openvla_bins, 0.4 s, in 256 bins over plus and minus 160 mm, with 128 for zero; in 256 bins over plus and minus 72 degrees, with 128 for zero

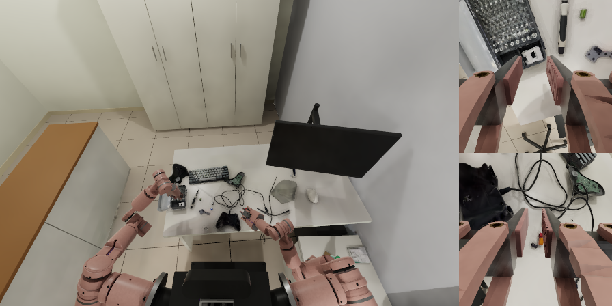R 81 346 1135, -34 -2 94, 53 -83 17, 15. L -315 279 1164, 5 54 84, 97 19 -17, 27. Camera 1205, -1 -64 -77

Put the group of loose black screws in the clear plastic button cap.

174 98 155 104 134 72 51 128 128 128 128 128 128 88
